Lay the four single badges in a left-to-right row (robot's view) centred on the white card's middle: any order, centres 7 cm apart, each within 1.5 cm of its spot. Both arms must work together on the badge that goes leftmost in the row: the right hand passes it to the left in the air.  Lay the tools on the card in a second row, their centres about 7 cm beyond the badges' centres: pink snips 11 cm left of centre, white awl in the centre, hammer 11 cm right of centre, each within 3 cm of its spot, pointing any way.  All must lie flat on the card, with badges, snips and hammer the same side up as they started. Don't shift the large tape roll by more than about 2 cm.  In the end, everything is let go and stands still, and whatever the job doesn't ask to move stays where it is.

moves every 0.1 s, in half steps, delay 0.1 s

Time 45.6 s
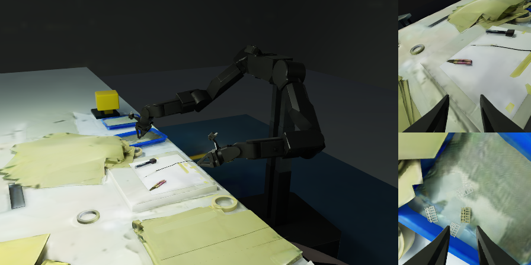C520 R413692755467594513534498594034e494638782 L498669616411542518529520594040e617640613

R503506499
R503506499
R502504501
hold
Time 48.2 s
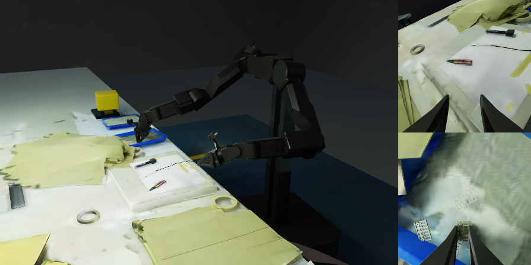C520 R410700756467594512536500593014e492635777 L498669616411542518529520594040e617640613

R502504505500500500505
R502504505
R502504505
R503504503
R503504503
R502506505
R502504505
R502504505
R502504505
R502504505
R502504507
R502504505
R500504504
R505478504
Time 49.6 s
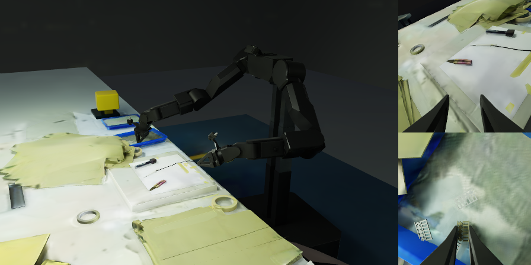C520 R410700756467594512535500594014e493636778 L498669616411542518529520594040e617640613

R511452504501498498500
R510428485504488506500
R501402456502482511500
R500410419499474515500
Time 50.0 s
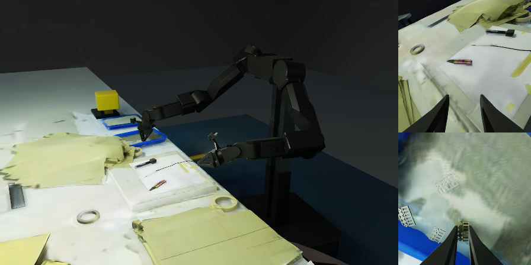C520 R417697758475596513536497593014e495639784 L498669616411542518529520594040e617640613

R504430410498472516500
R512452417498474510500
R521468416500474506500
R521466410499472508500
